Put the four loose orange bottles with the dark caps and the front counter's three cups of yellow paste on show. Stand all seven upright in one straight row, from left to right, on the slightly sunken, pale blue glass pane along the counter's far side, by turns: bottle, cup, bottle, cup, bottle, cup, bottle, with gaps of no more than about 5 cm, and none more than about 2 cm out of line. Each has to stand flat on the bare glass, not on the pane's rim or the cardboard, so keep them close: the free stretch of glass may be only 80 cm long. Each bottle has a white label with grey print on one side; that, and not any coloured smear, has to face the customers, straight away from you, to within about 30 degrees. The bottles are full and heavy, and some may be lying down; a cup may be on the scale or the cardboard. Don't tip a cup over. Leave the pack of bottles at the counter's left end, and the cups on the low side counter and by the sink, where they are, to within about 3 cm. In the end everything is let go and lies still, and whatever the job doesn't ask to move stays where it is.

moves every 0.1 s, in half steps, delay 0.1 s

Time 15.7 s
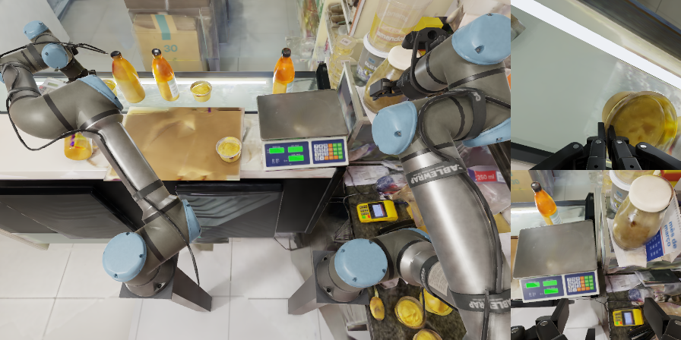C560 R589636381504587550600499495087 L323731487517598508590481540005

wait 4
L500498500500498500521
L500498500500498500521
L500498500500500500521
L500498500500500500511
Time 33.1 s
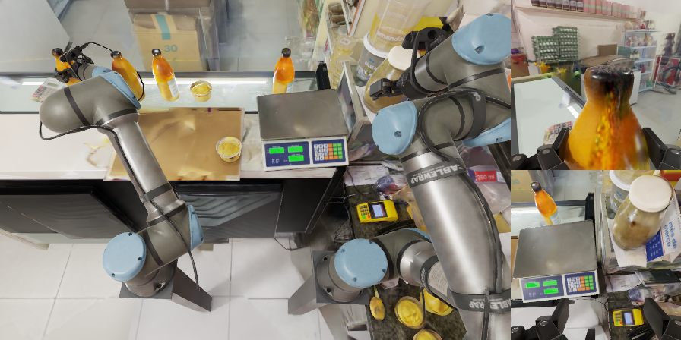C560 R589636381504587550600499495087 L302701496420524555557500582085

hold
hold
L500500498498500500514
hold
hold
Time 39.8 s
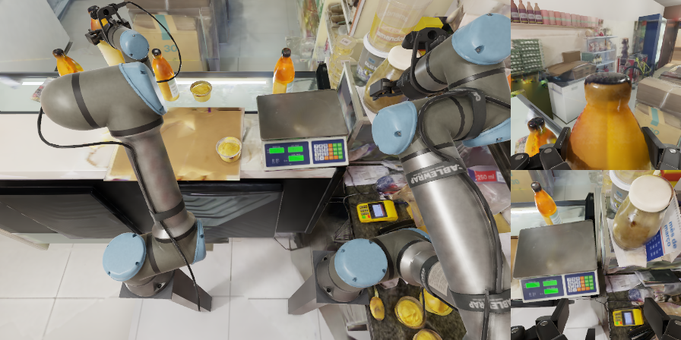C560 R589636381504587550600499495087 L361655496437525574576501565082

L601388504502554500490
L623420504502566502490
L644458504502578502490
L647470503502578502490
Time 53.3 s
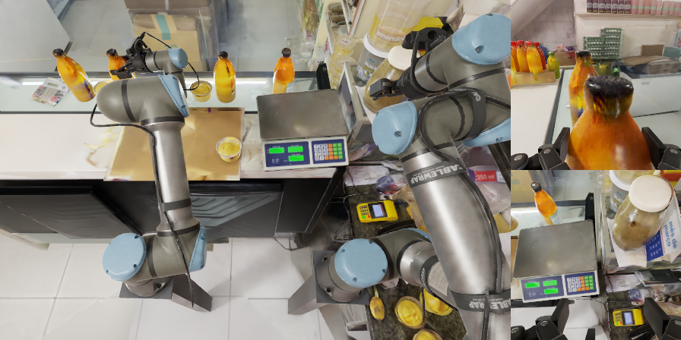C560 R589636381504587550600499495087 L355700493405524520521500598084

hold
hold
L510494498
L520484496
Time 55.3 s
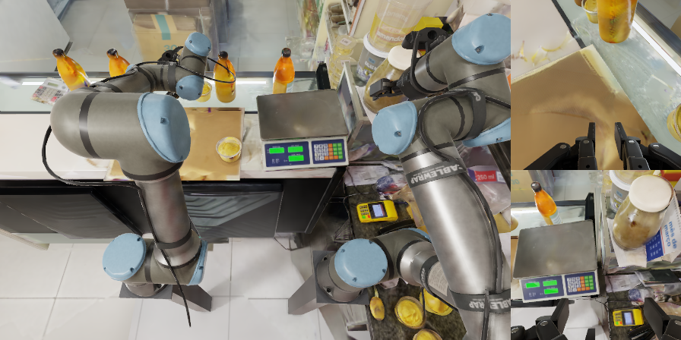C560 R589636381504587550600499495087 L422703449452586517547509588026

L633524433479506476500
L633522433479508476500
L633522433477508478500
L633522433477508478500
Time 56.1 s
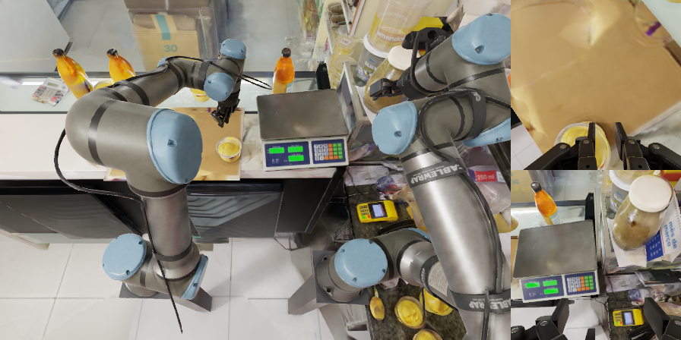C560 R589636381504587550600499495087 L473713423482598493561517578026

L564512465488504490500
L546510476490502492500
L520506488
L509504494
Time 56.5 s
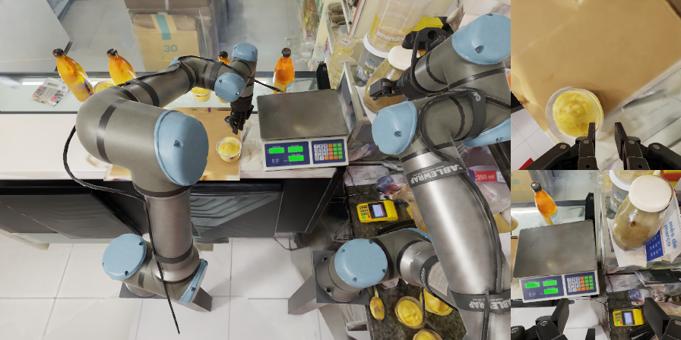C560 R589636381504587550600499495087 L485715417488598486564519575026

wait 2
L495512497
L493524493
L488546490
L484560489
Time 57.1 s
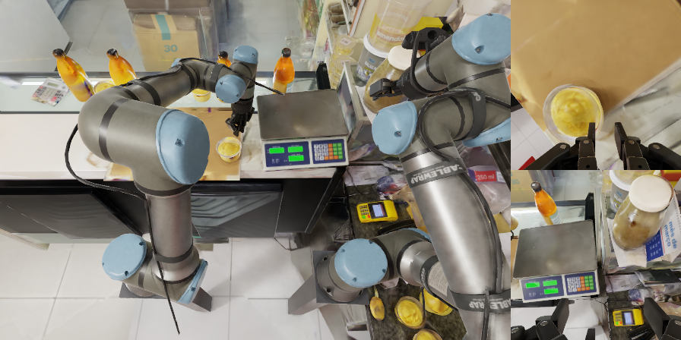C560 R589636381504587550600499495087 L485718416488598485564519574026

L486556491
L491544494
L495522497500500500474
L496512499500500500474
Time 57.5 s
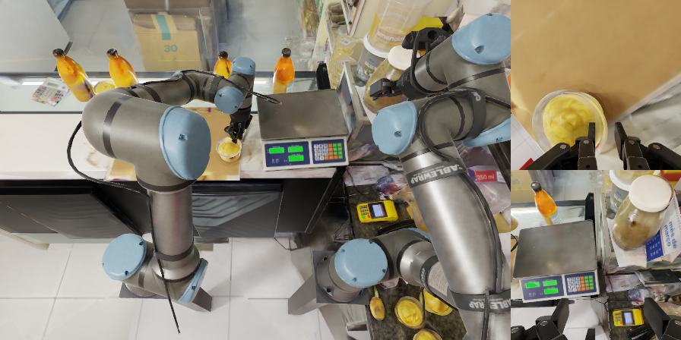C560 R589636381504587550600499495087 L483727415488598485564519574026

L498502498500500502474
L498500500500500502489
hold
hold
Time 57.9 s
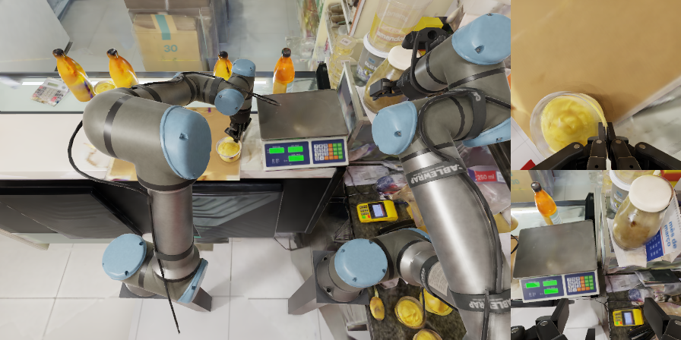C560 R589636381504587550600499495087 L483727415487598486564519574004

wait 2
L498488502
L497474505
L480466524500508500496
L465466542502516500496
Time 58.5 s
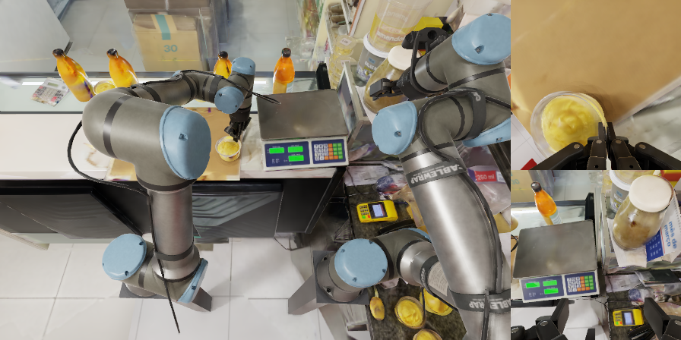C560 R589636381504587550600499495087 L482725415487598485564520574004

L440476569502526500496
L429484582500530500496
L407490596500532500496
L395494598500532500496
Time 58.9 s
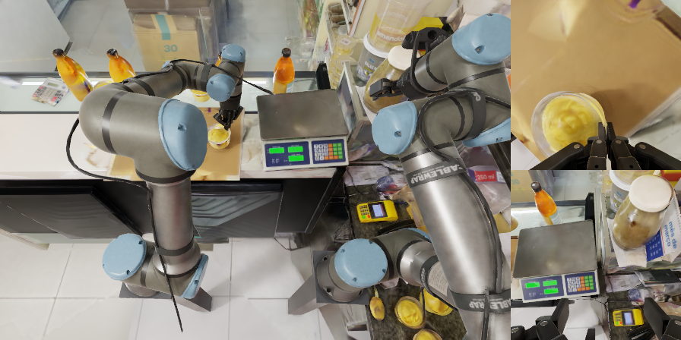C560 R589636381504587550600499495087 L472721428485598488575519563004

L385498598500532500496
L385498600500532500496
L385498598500532500496
L385500598500532500496
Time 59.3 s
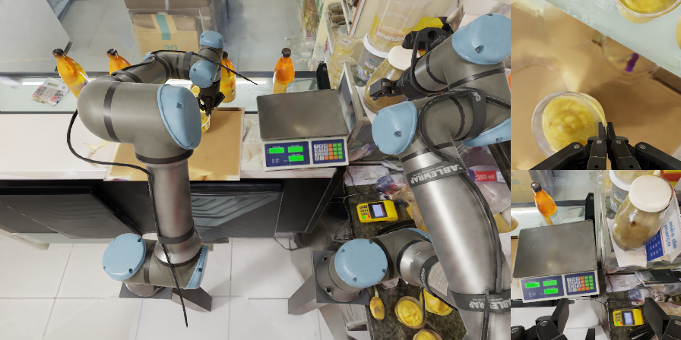C560 R589636381504587550600499495087 L451721446483598491586519546004

L385500598500532500496
L385500598500532500496
L385498600500532500496
L385498600500532500496
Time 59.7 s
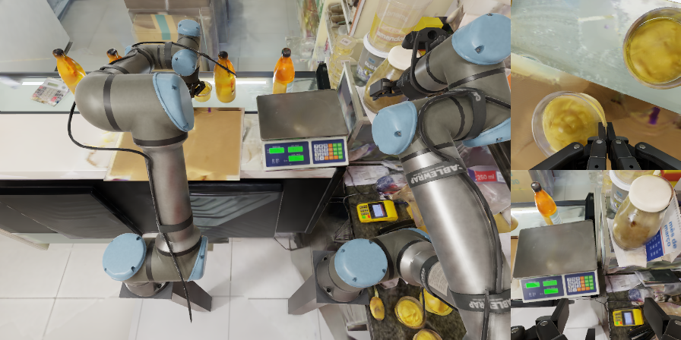C560 R589636381504587550600499495087 L430721464482598494594519528004

L387500598500530500496
L386500594500530500496
L400506583500526500496
L413512574500524500496
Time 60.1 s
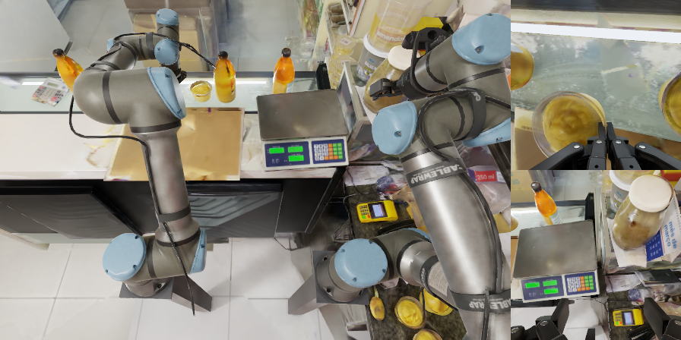C560 R589636381504587550600499495087 L409721481481598498598519509004

L443534550500516500496
L460552534500512500496
L484554513
L493542505
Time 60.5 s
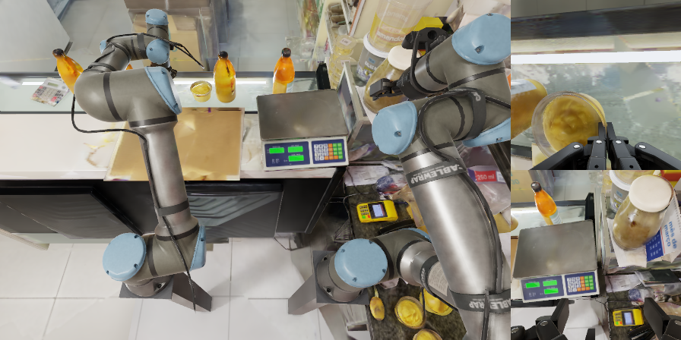C560 R589636381504587550600499495087 L399727490481598499598519499004

L500520500
L502510500
hold
hold
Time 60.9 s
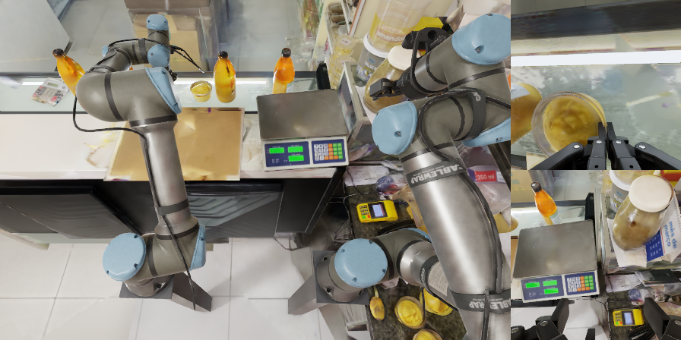C560 R589636381504587550600499495087 L398731491481598500598519499004

L500502500500500500522
L500500500500500500522
L500500500500500500522
L500500500500500500511
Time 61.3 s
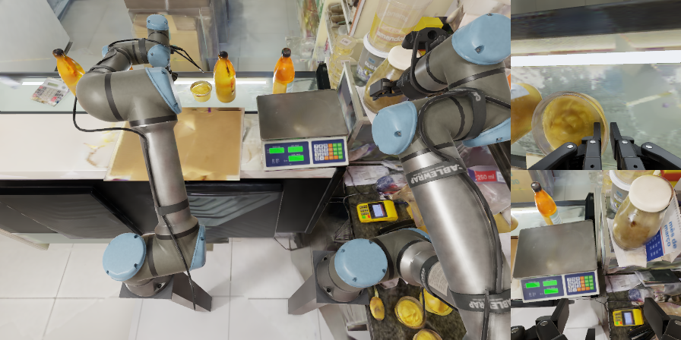C560 R589636381504587550600499495087 L398731491481598500598519499020

L502488500
L506476501
L512444500502500500540
L518418500504500501540
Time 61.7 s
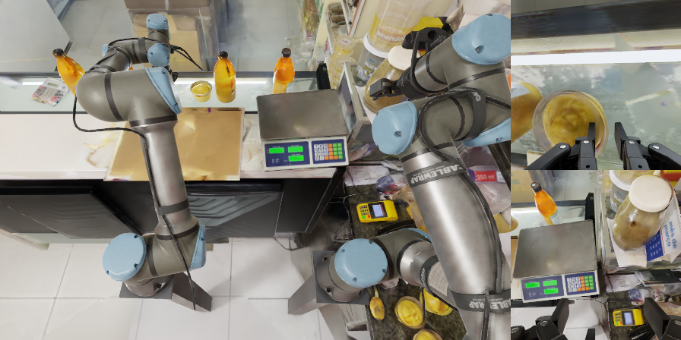C560 R589636381504587550600499495087 L399730490481598499598519498026

L537390493508506500540
L553380487512510500540
L580384474522520496536
L597398464529526492524
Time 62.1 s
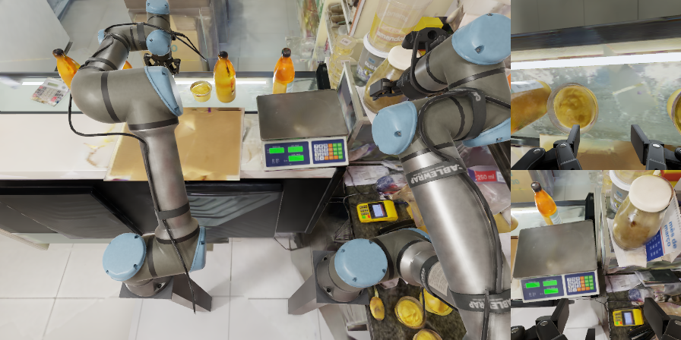C560 R589636381504587550600499495087 L406711489481598506598519495069

L617426450536536489512
L624446445540540486500
L631472439543546481500
L633478439545546479500
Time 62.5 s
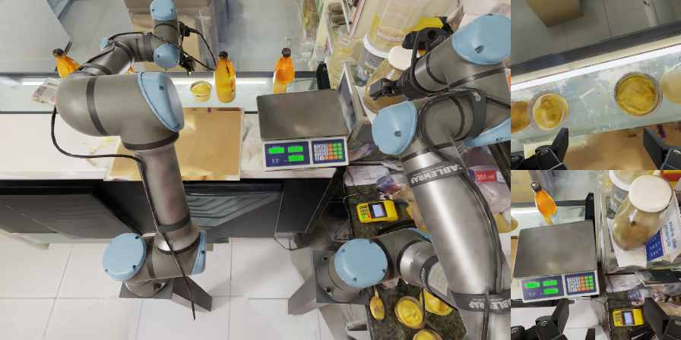C560 R589636381504587550600499495087 L427699480493595531596514477087

L635486440544548475500
L638484444542548473500
L642482457539548470500
L647482469536548468500
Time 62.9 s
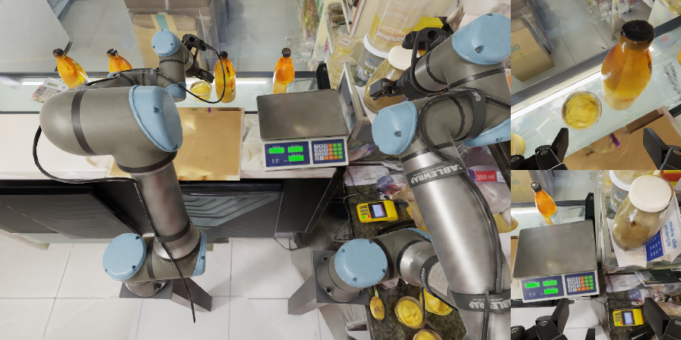C560 R589636381504587550600499495087 L452697470521582553587509452087

L649480489534546465500
L649484501531546463500
L647484522527544464500
L643484533526542464500
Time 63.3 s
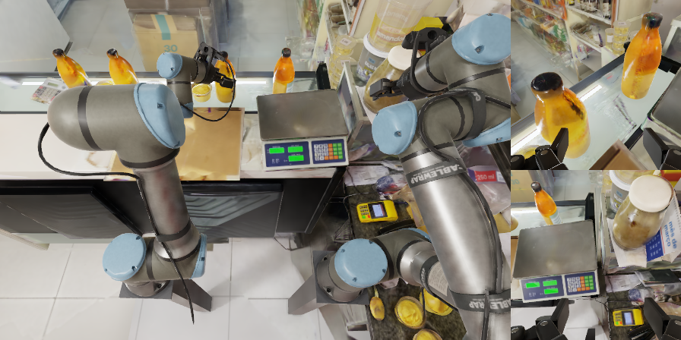C560 R589636381504587550600499495087 L479693468554561558571503430087

L638482546522538465500
L634482549520538465500
L620484548516534468500
L606490542515530473500
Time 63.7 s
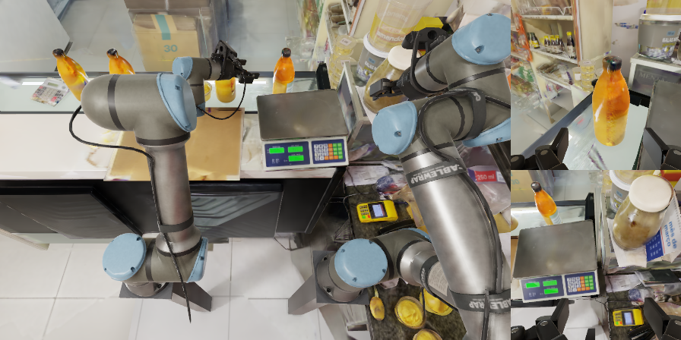C560 R589636381504587550600499495087 L501690475576542550555501416087

L577520529510520478500
L560544523507516484500
L531552510502508491500
L515540505
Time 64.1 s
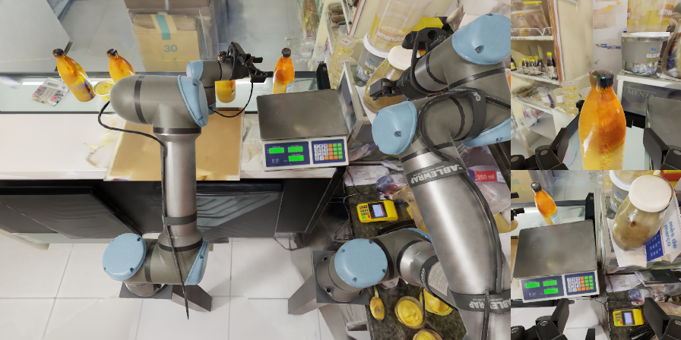C560 R589636381504587550600499495087 L518694482588525539541500409087

L502522500
L500510500
hold
hold
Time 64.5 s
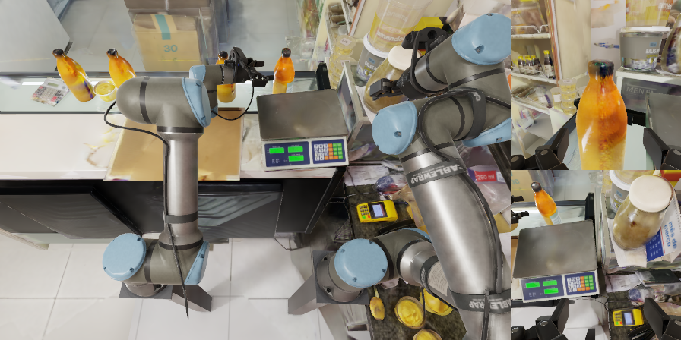C560 R589636381504587550600499495087 L519698482589524539540500408087

L511502504
L520504508
L542510518
L558514525
L574522532500498500500
L576526534
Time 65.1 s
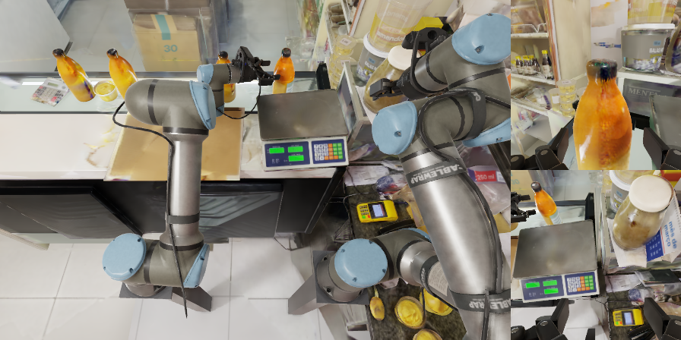C560 R589636381504587550600499495087 L525700485589524539540500408087

L562536526
L545542520500498500500
L525540511
L518532507
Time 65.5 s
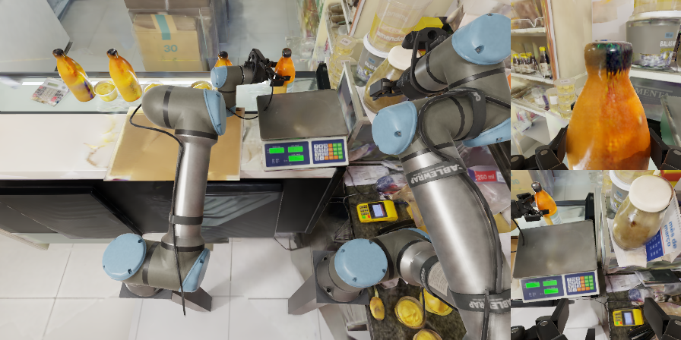C560 R589636381504587550600499495087 L537706491588524540541500409087

L509516502
L504508499
L502500500500500500460
L502500500500500500460
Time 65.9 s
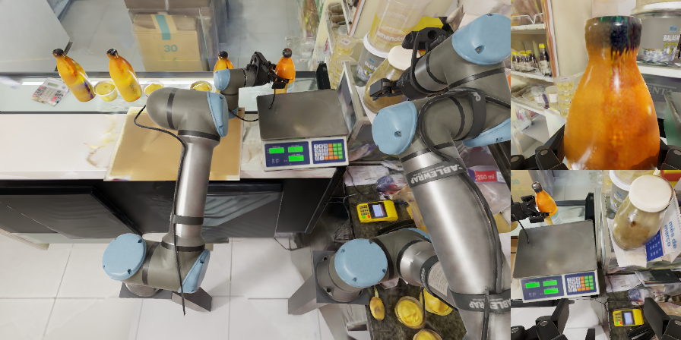C560 R589636381504587550600499495087 L538709491588524540541500409087

L502502500500500500460
L502502500500500500460
L500502500500500500460
L500502500500500500460
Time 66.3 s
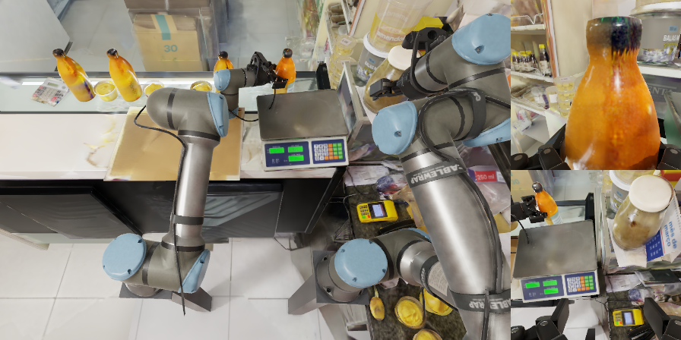C560 R589636381504587550600499495087 L539709491588524540541500409084

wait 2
L500488500
L500474500
L500440500
L500408500
L500372500
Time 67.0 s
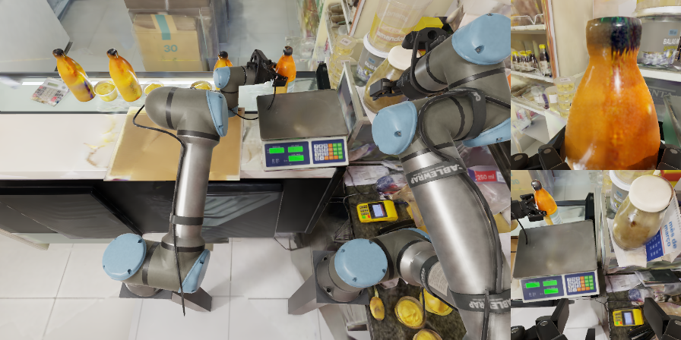C560 R589636381504587550600499495087 L539707491588525540542499409083

L502356498
L500340498
L500338498
L484336503502486500490
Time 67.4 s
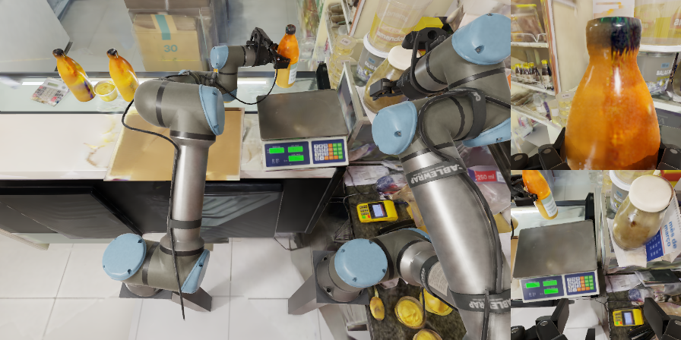C560 R589636381504587550600499495087 L539681491588525540542499409083

L469338508502472500490
L442366514502448500490
L424390517502434500490
L397420514502422500490
